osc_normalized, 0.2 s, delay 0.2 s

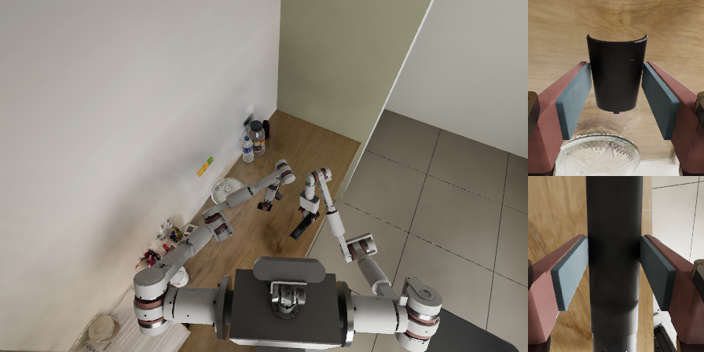R 469 -138 89, -9 -10 -99, -56 -82 13, 40. L 514 69 126, -8 18 -98, -94 32 14, 40. Camera -126 40 1366, 55 3 -84, 5 -100 -1

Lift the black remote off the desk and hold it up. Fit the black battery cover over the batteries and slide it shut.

[0.000, 0.000, 0.000, 0.000, 0.000, 0.000, 1.00, -0.092, -0.129, -0.002, -0.075, 0.012, -0.394, 1.00]
